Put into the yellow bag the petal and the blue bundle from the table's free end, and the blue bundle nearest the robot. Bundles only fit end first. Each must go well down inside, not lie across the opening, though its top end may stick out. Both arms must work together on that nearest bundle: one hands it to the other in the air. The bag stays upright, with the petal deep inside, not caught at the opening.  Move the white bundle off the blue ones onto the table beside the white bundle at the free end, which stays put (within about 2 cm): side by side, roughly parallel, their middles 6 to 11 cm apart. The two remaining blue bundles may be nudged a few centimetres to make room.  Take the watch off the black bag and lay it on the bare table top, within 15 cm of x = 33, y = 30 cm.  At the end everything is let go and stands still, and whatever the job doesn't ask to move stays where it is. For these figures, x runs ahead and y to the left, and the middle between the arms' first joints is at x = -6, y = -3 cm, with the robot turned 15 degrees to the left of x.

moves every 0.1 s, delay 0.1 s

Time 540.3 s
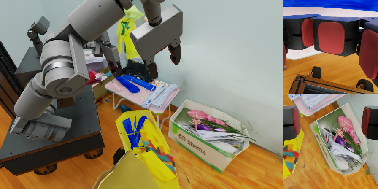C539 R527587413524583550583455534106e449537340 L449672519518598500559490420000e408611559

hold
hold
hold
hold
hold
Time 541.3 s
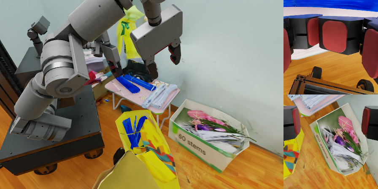C539 R527587413524583550583455534106e449537340 L449672518518598500559489420000e408611559

hold
hold
hold
hold
hold
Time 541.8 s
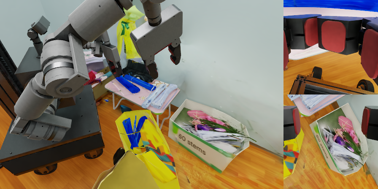C539 R527587413524583550583455534106e449537340 L449672518518598500559489420001e408611559

hold
hold
hold
hold
hold
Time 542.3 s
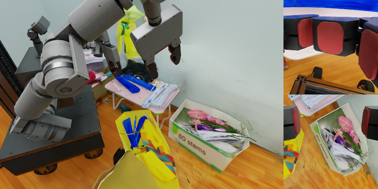C539 R527587413524583550583455534106e449537340 L449672518518598500559489420002e408611559

hold
hold
hold
hold
hold
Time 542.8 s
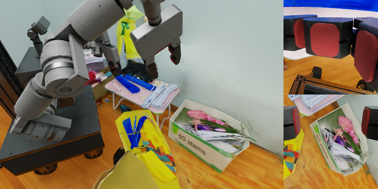C539 R527587413524583550583455534106e449537340 L449672518518598500559489420002e408611559

hold
hold
hold
hold
hold
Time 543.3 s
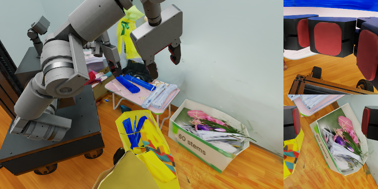C539 R527587413524583550583455534106e449537340 L449672519518598500559490420001e408611559

hold
hold
hold
hold
hold
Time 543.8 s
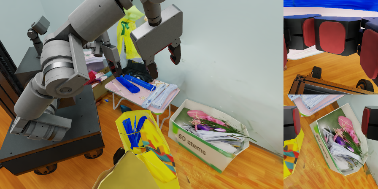C539 R527587413524583550583455534106e449537340 L449672519518598500559490420000e408611559

L499500502
hold
hold
hold
hold
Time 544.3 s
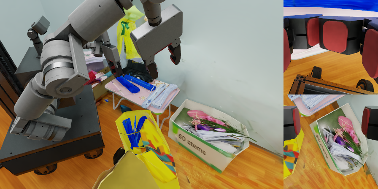C539 R527587413524583550583455534106e449537340 L449672518518598500559489420000e408611559

hold
hold
hold
hold
L508493505500495498540
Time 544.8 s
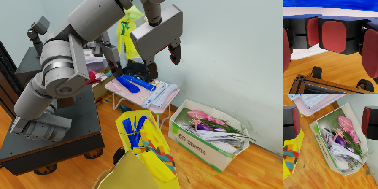C539 R527587413524583550583455534106e449537340 L449672518518598500559489420001e408611559

L515486511501490496540
L510490508501493497540
L503497502501498499540
L500500500500500500540
L500500500500500500531
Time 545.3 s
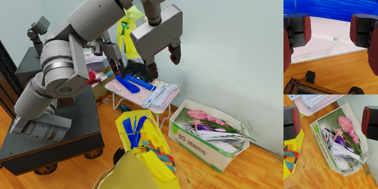C539 R527587413524583550583455534106e449537340 L453668521521598503566487426081e409608559

L500500500500500500534
L500500500500500500508
hold
hold
L505500500e500500499
L520499502498497499500e501502497
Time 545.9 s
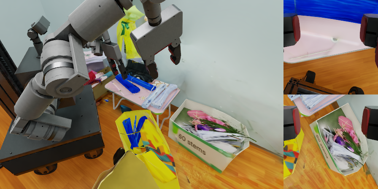C539 R527587413524583550583455534106e449537340 L454668522521598503566488426106e409609558

L537499507497494497500e502505495
L549501515497492496500e503507492
L554504526499491496500e503508491
L550509537501491496500e503508490
L542513543503492498500e502508491
